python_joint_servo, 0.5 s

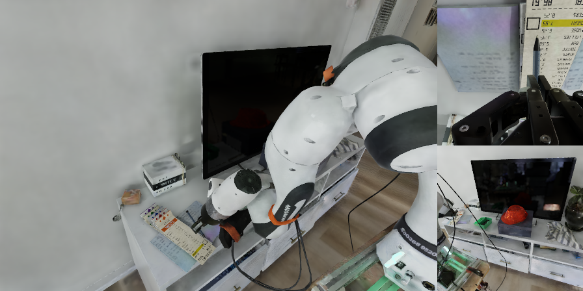R joints 81 50 -34 -126 -20 198 60, 453 -405 88, 21 -43 -88, 90 43 1, 7. Camera 644 51 731, -42 -74 -53, -89 46 5
arm.servo_j([1.422, 0.874, -0.587, -2.207, -0.352, 3.459, 1.043])
arm.gripper.move(0.007)

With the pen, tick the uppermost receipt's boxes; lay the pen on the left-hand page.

arm.servo_j([1.427, 0.908, -0.595, -2.182, -0.345, 3.473, 1.041])
arm.gripper.move(0.000)
